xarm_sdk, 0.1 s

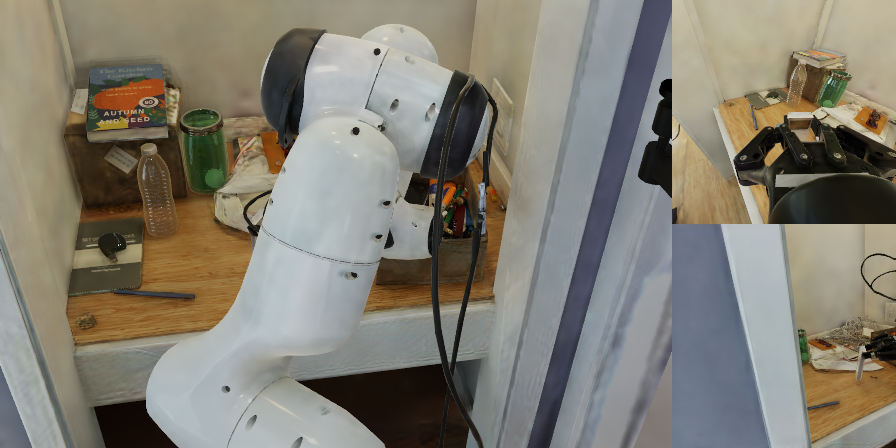R 606 19 146, 54 78 -31, 84 -53 14, 43. Camera -445 -40 961, 78 -5 -62, -7 -100 0
arm.set_servo_cartesian([605.6, 18.8, 145.7, 156.2, -70.2, 80.5])
arm.set_gripper_position(416)

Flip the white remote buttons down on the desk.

arm.set_servo_cartesian([605.3, 6.9, 126.8, 151.9, -79.0, 74.8])
arm.set_gripper_position(28)
